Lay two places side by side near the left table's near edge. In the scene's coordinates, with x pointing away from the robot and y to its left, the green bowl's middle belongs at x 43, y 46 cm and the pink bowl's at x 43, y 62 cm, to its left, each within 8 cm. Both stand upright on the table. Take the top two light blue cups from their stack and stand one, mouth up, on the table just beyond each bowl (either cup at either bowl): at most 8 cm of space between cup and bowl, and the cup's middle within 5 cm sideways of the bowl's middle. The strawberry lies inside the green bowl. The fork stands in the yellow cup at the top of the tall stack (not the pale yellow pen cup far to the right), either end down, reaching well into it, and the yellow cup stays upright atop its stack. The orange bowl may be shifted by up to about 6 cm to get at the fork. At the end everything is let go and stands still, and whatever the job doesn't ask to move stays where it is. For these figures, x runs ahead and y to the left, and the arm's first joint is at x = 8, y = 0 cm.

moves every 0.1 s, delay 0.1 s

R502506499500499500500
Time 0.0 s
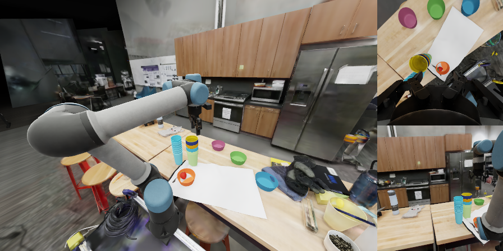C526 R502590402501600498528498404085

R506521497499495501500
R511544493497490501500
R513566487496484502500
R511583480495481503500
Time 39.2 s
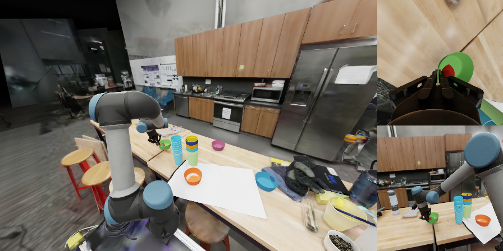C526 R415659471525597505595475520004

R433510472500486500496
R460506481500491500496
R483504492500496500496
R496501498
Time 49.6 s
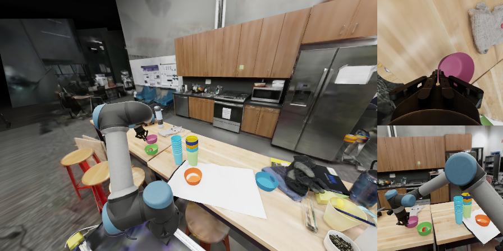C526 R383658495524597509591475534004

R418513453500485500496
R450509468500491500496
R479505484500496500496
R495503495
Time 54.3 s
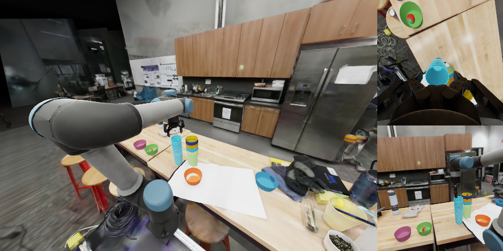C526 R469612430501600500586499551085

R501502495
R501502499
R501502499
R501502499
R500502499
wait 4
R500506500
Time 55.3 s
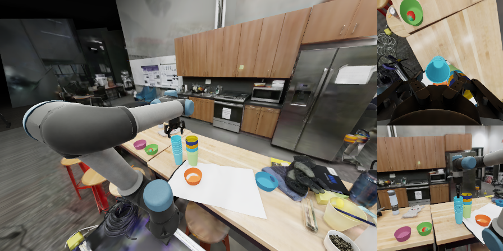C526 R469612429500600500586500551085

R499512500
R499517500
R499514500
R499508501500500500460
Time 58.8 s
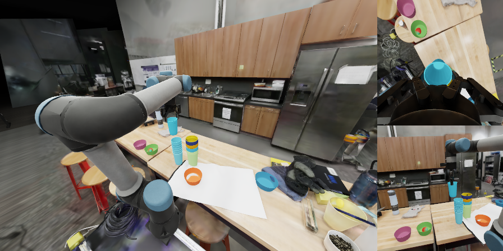C526 R463586441500600500587500549071

R464524588500504500490
R450535597500504500490
R436547600500504500490
R422559596500505500490
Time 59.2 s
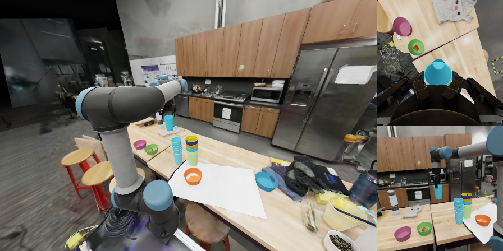C526 R446597477500600500590500545071

R411569588500505500490
R405575576500505500490
R403578563500504500490
R409576547500504500490
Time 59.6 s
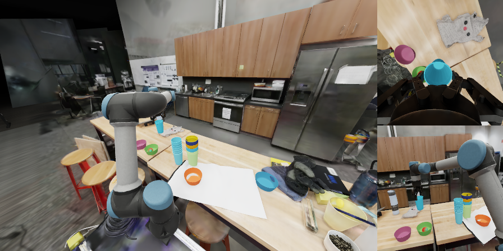C526 R418619503500600500592500539071

R420568533500503500490
R438555521
R460536512500501500490
R482517505
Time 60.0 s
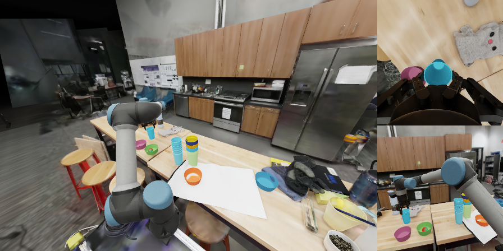C526 R390643515500600500593500536071

R495506501
R499502500
R499502500
R500502500
R500502500
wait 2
R500505500
R500508500
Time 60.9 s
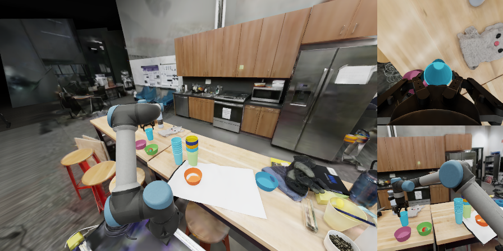C526 R389644515500600500593500536071

R500509500
R500507499499500500514
R500504499499500500514
R500489499499500500514
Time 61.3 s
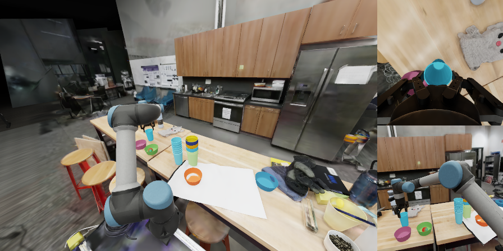C526 R388646515500600500593500536075

R500474500500500500509
R500476500
R500488500
R500497500
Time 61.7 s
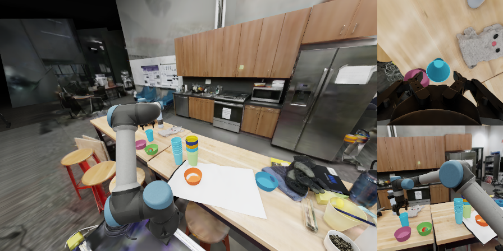C526 R388641515500600500593500536084

R500497500
R500498500
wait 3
R506496498
R523487493500499500500
R548474485500497500500
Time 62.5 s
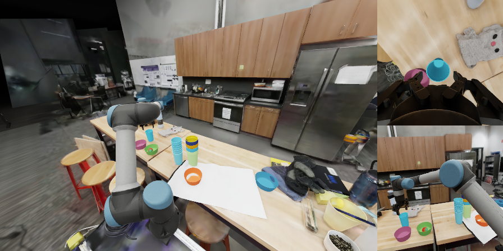C526 R391639515500600500593500536084

R572463474500494500500
R590457460500493500500
R600455445500492500500
R604457429500491500500
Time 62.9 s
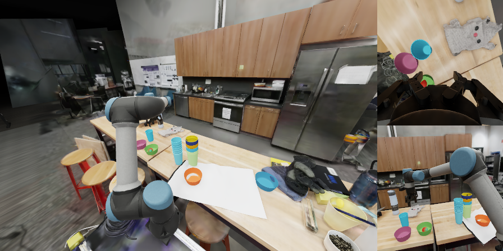C526 R419624502500600500590500544084

R600463415500490500500
R591472404500490500500
R578483399500490500500
R563493399500490500500
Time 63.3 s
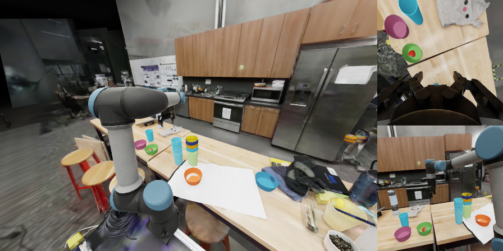C526 R453612469500600500584500555084

R548502403500491500500
R535509413500492500500
R524514428500493500500
R515514446500495500500
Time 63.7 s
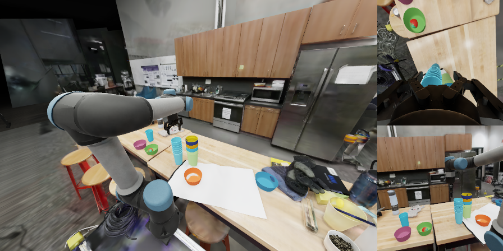C526 R467614437500600500577500564084

R507511467500497500500
R503506485
R501503496
R501503499
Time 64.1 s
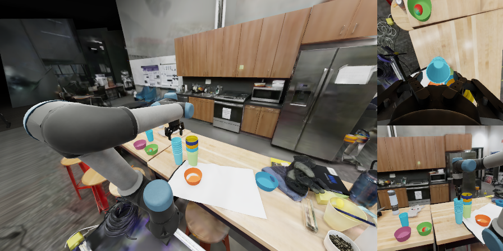C526 R469616429501600501575499566084

R501503499
R501503499
hold
hold
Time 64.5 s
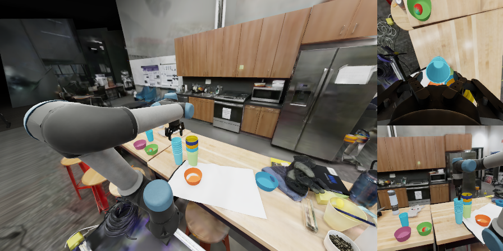C526 R469616429500600500575499566084

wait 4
R500506501
R500512501
R500517500
R499514500
R499507500500500500460
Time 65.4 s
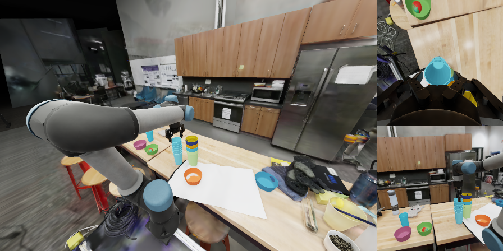C526 R469621429500600500576500566084

R500502501500500500460
R500500500500500500460
R500500500500500500460
R499499500500500500460
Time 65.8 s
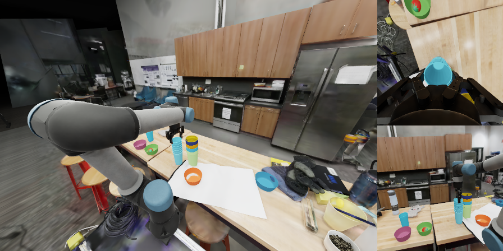C526 R469622429500600500576500566071

R499499500500500500460
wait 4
R500482500
R500464500
R500445501
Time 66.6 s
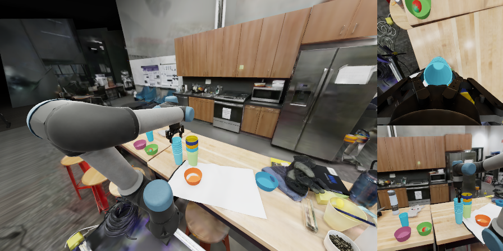C526 R469619428500600500576500565071

R500440501
R497438506500502500490
R494440510500505500490
R485451522500511500490
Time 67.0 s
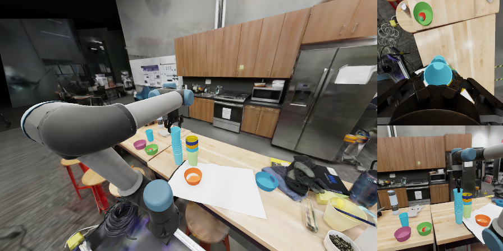C526 R468598429500600500576500564071

R479461530501515500490
R484480523500511500490
R493491510500505500490
hold
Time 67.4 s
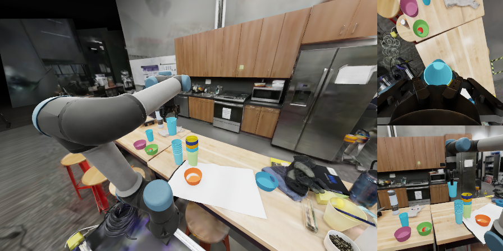C526 R462586437500600500585500553071

hold
hold
R499502507
R496511522501503500490
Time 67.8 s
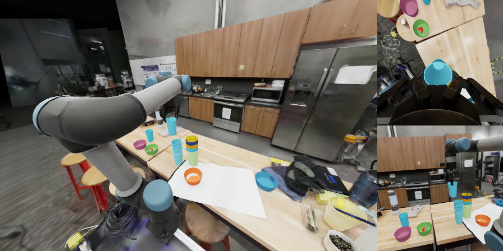C526 R462586438500600500585500553071

R489523544500506500490
R480538565500509500490
R469552579500511500490
R457566584501512500490
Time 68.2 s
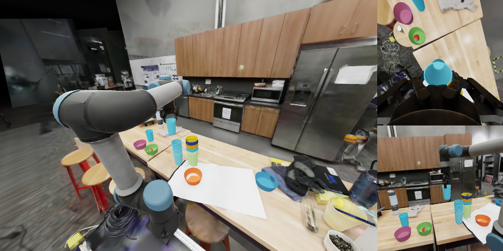C526 R456598457500600500589500545071

R446577583500513500490
R438584576500513500490
R436584564500513500490
R439578549500511500490
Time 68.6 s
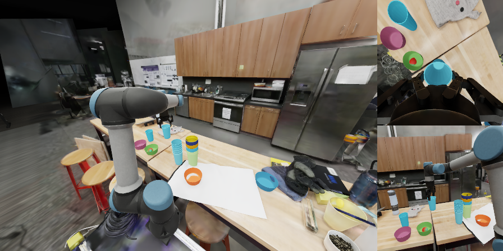C526 R436626485500600500596500529071

R449564534500508500490
R466542520500505500490
R485519509
R496505503
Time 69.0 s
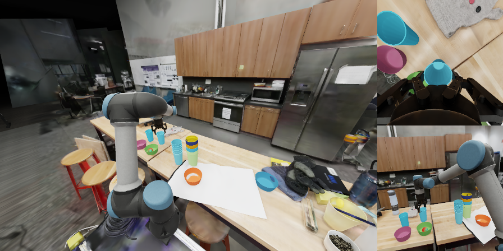C526 R422644494500600500598500522071

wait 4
R500504500
R500509500
R500509500500500500514
R500506499500500500513
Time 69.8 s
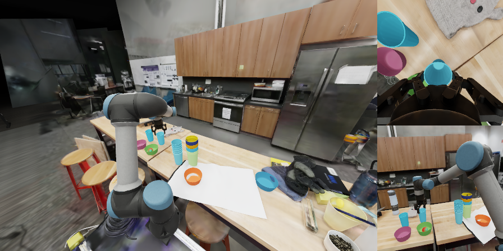C526 R422645495500600500598500522071

R500489499500500500513
R500476498499500500509
R500459499
R500454499
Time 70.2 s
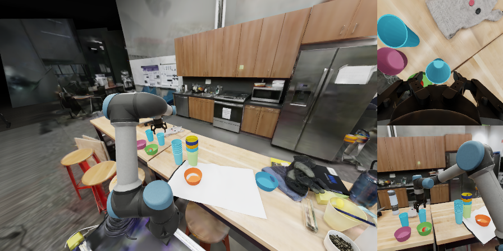C526 R422639494500600499598500522084

R500454499
R500460499
R500476499
R500488499
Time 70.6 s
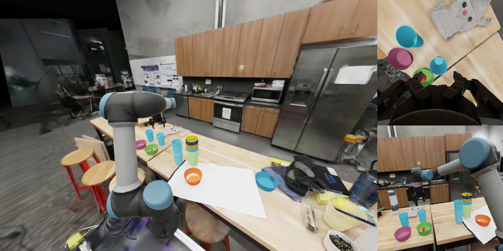C526 R422626495500600499598500522084

R500498499
R500498499
R500498499
R500498499
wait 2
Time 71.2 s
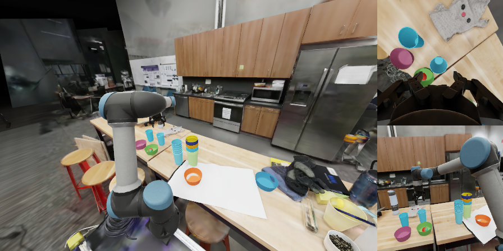C526 R422625495500600500598500522084

hold
hold
hold
hold
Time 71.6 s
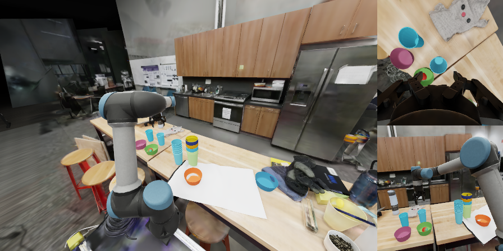C526 R422625494500600500598500522084

hold
hold
hold
hold
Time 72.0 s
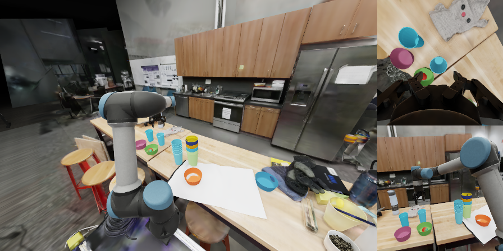C526 R422625494500600500598500522084

hold
hold
hold
hold
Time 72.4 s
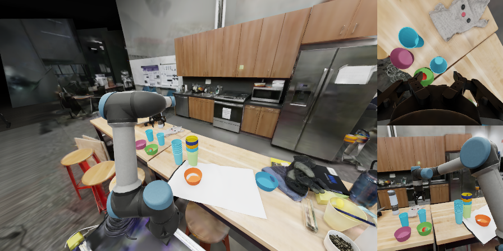C526 R422625494500600500598500522084

done
